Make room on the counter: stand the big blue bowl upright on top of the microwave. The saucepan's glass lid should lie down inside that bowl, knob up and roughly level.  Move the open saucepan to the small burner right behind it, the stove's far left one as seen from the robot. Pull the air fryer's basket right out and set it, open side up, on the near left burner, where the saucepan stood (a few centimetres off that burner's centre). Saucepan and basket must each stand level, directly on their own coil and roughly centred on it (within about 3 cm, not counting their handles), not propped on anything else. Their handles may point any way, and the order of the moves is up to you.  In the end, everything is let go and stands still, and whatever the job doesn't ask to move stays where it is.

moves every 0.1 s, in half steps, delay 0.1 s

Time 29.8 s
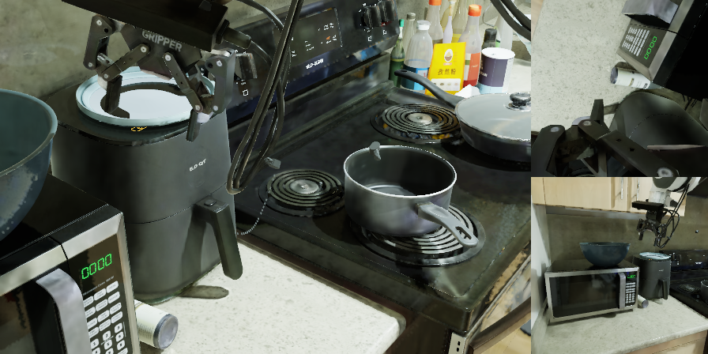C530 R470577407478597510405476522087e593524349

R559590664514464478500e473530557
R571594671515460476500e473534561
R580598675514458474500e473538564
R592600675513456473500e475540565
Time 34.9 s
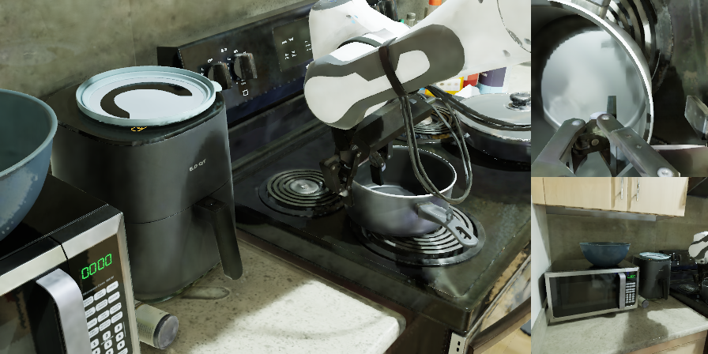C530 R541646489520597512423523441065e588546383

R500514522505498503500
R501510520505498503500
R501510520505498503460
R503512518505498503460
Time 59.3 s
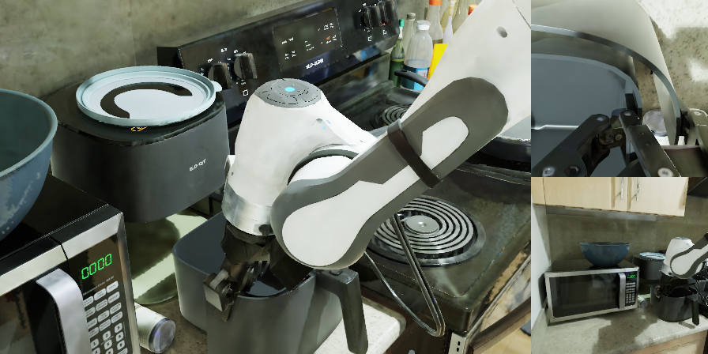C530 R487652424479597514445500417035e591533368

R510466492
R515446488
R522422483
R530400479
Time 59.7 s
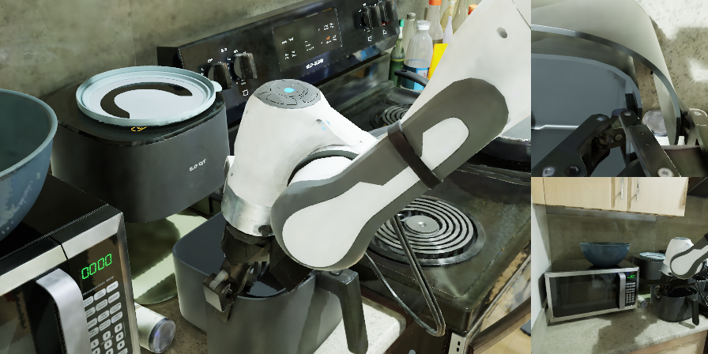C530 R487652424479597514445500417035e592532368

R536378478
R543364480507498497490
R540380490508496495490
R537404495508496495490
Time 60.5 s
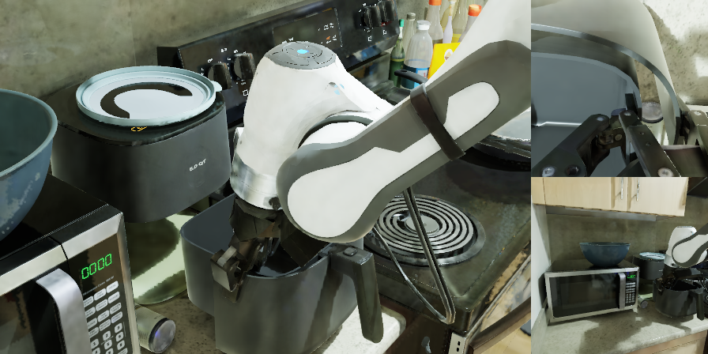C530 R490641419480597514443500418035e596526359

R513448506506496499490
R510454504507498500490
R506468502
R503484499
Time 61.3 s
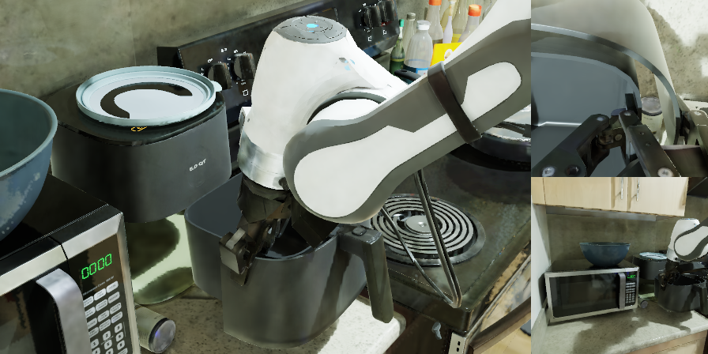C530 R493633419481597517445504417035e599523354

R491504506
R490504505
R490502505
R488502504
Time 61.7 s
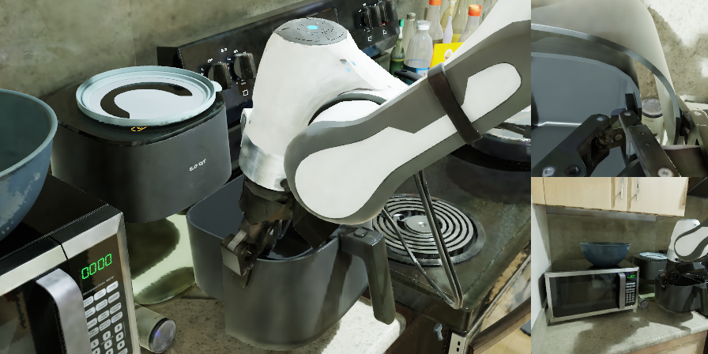C530 R494634419481597517445503417035e599523354

R488500504
R490498505
R492498505
R496498502
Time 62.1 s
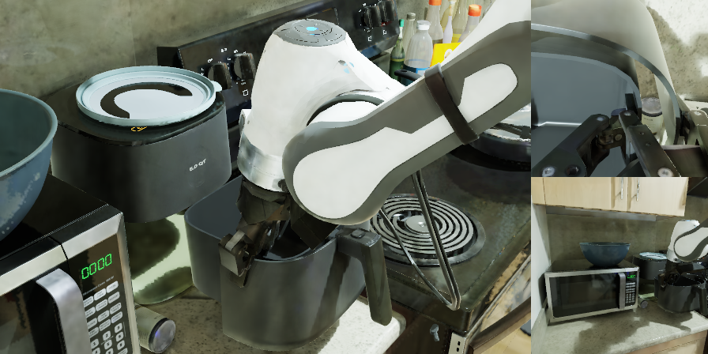C530 R493634420480597516445503417035e599524355

hold
hold
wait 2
R530496498
R560492496
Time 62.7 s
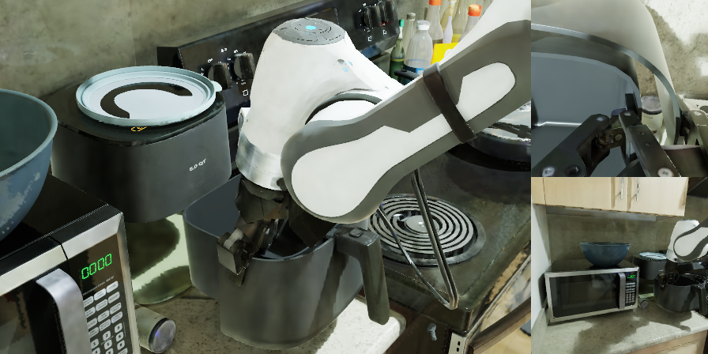C530 R492634420480597516445502417035e599524356

R583488493
R608482495
R622478495
R619476496
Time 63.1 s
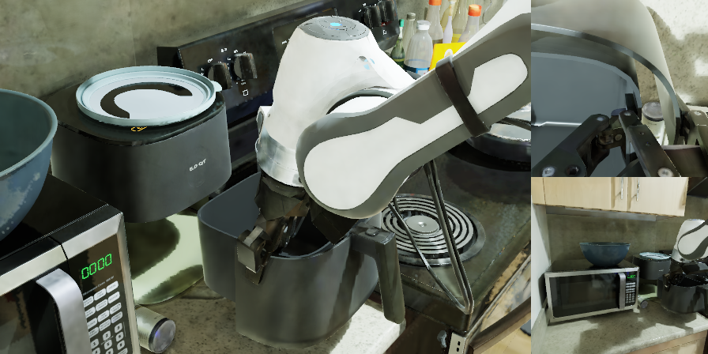C530 R499634421479597514446501416035e602522352

R618478504506502499490
R617480518506502499490
R608484524
R604486538
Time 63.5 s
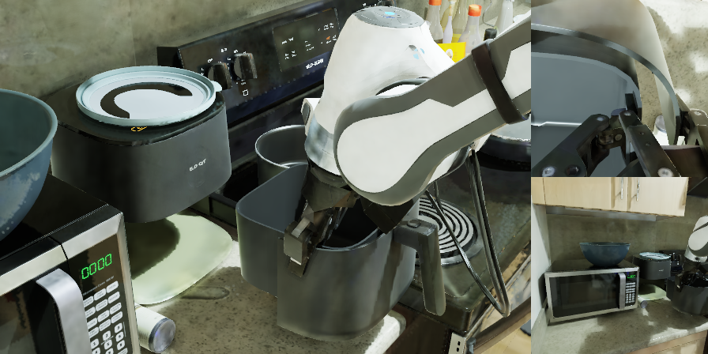C530 R513631423480597514446501416035e606518343

R599488546
R590490548
R584492554
R581492559
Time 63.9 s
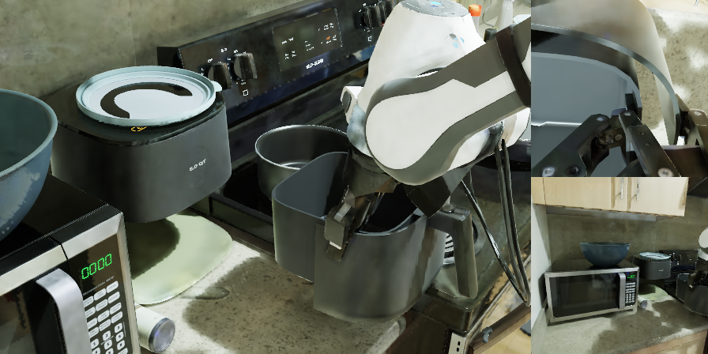C530 R526631430480597515446502416035e609518341

R573494556
R573494561
R569496563
R562496563
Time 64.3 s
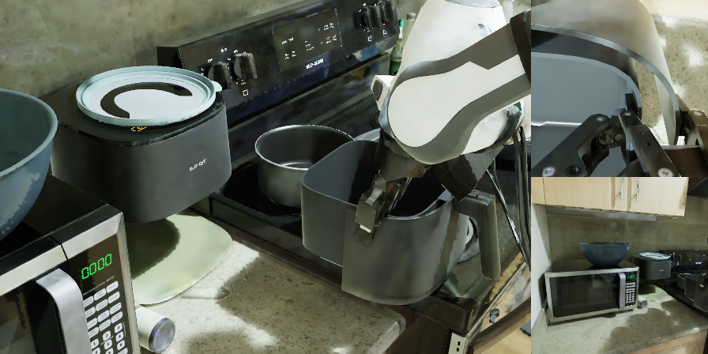C530 R535630439480597517446503416035e611517342

R558496568
R555498573
R552498571
R554500572
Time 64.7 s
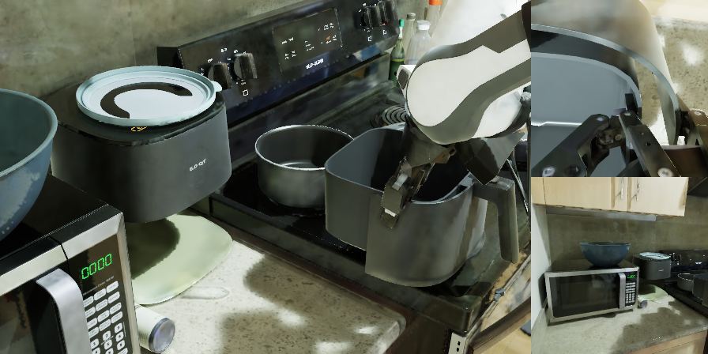C530 R546630450481596518445505416035e612518345

R554500572
R550500567
R534500550
R525508542
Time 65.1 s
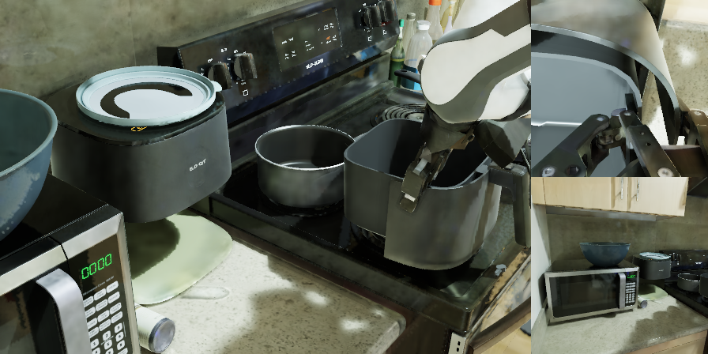C530 R555630460481596518445505416035e613519351

R518512535
R514516530
R513514527
R509516520
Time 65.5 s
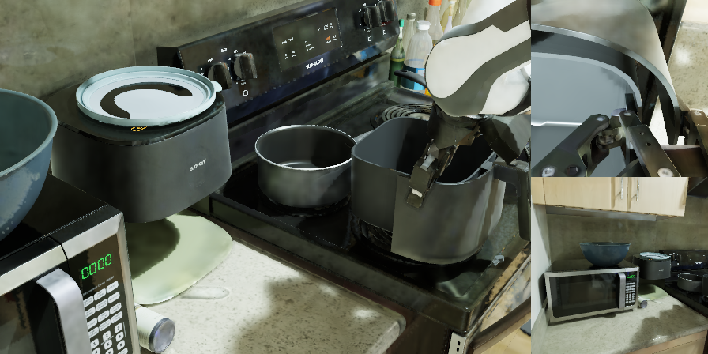C530 R558631464481597518446504416035e613520354

R506518513
R502518508
R501518506
R500518507
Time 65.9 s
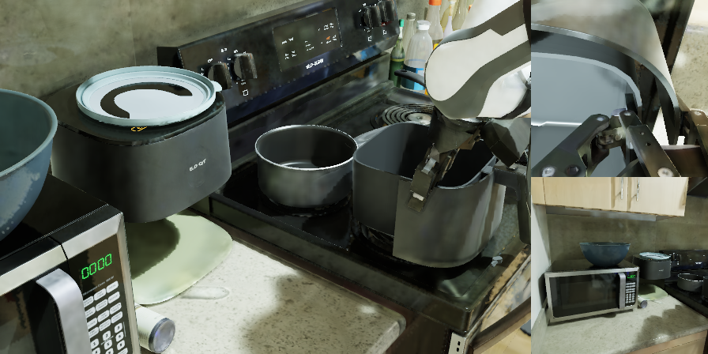C530 R559635466481597516446503416035e613521357

R499512509
R501510510
R499508509
R500506507
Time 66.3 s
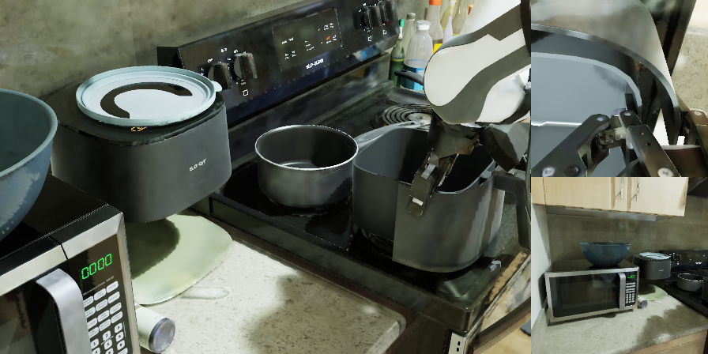C530 R559636466481597515446503416035e612522358

R500506507
R500506507
R500506507
R500506507
R500506507
R501504506
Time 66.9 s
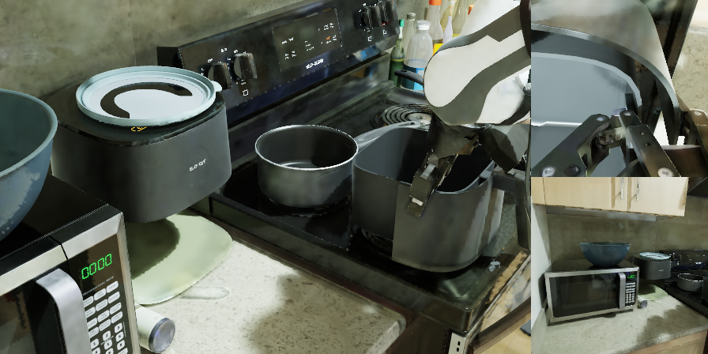C530 R559637466481597516446503416035e612522359

R501504503
hold
hold
hold
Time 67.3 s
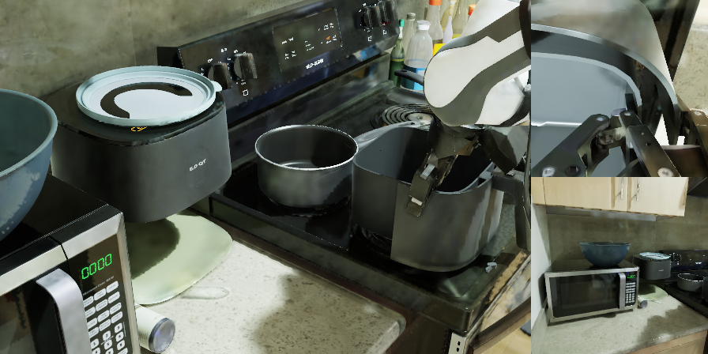C530 R559637467480597517445503416035e612522359

hold
R501502498500500500540
R501500498500500500540
R502496497500500500540
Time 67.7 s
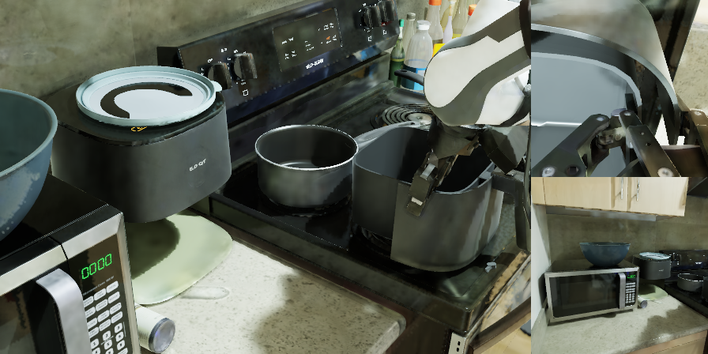C530 R559637467480597517445503416035e612522359

R505502484496502500540
R514476471492502497533
R520446461491502499524
R527418453489500498514
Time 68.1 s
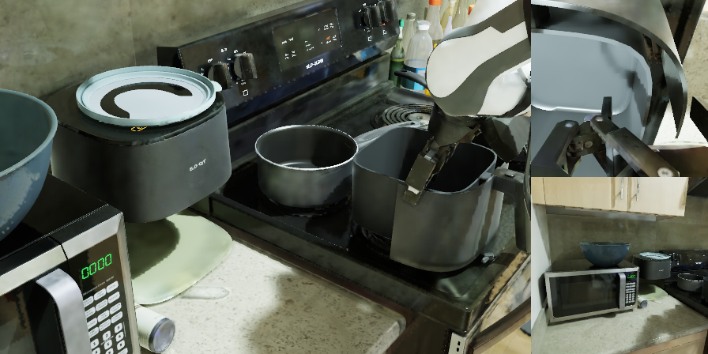C530 R559631470479595521445506417077e613521356

R532400447489500498500
R534396443488500497500
R534398443488502497500
R527440451487502499500
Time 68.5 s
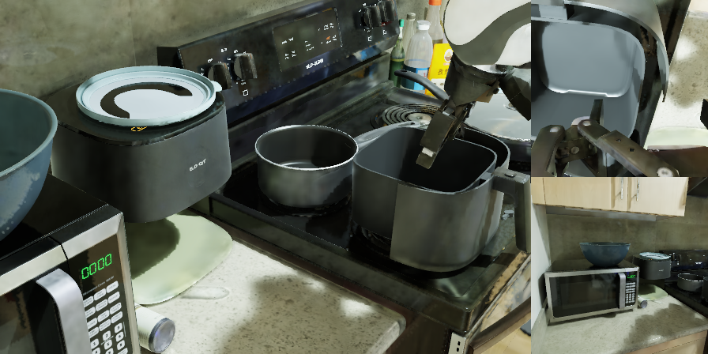C530 R562613467479595522445507417087e615518347

R518480461487502499500
R511516469486500500500
R507534474486500500500
R506538475486500500500
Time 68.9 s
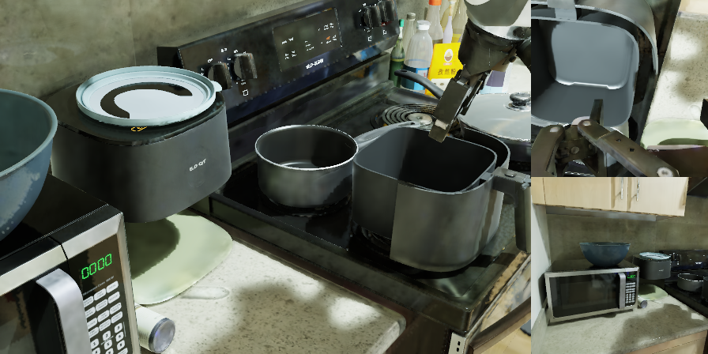C530 R564603465479595522445508417087e616517340

R507536478487502499500
R505532482488502500500
R500522488493502500500
R500510493
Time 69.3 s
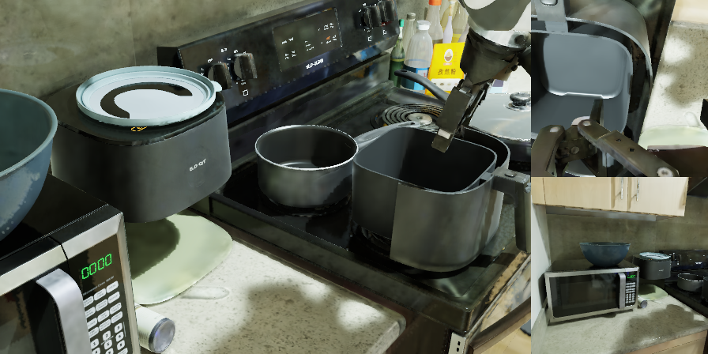C530 R565607462480596517445503417087e616517341

R498500496
R497496498
R497494498
R498496499
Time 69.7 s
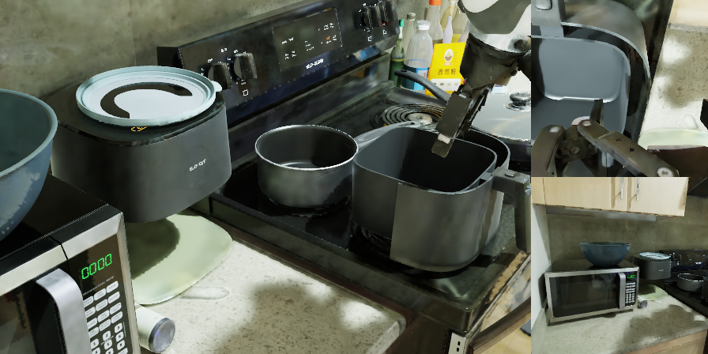C530 R565609462480597516445502417087e616517341

R500496500
R500496500
R500496500
R500496500
hold
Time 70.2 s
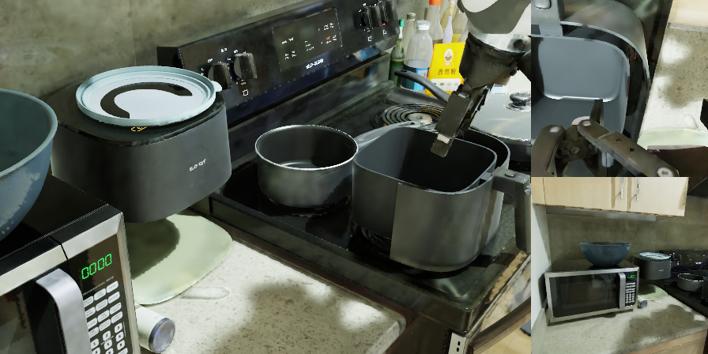C530 R565608462479597516445502417087e616517341

hold
hold
hold
hold
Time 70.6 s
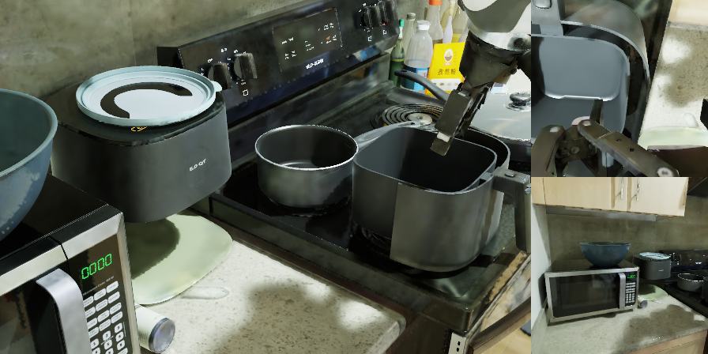C530 R565608462479596517444502417087e616517341

hold
hold
hold
hold
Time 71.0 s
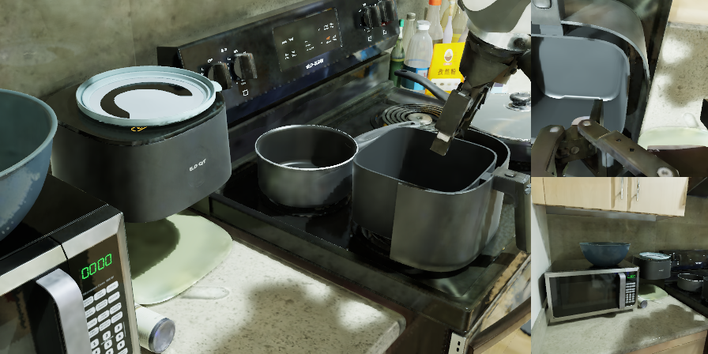C530 R565608462479596517444502417087e616517341

hold
hold
hold
hold
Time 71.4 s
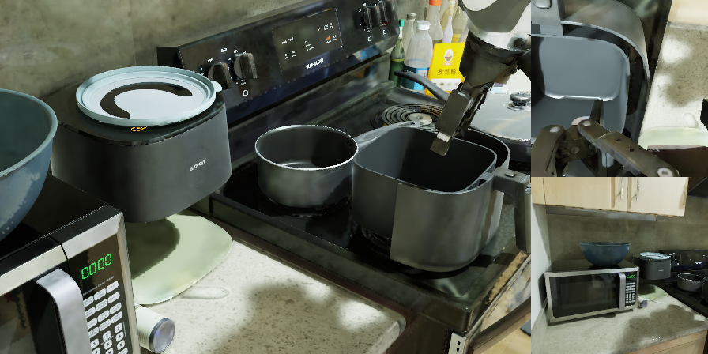C530 R565608462479596517444502417087e616517341

hold
hold
hold
hold
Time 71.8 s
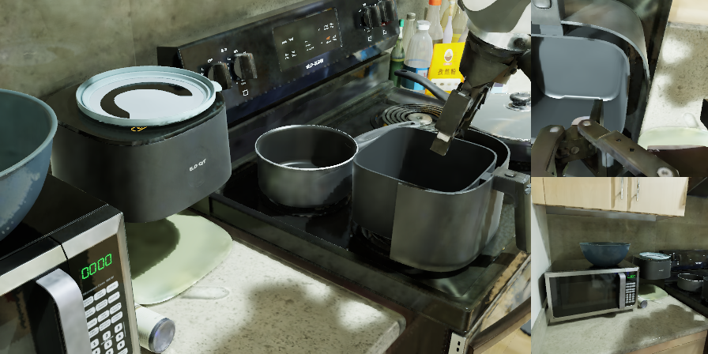C530 R565608462479596517444502417087e616517341

done
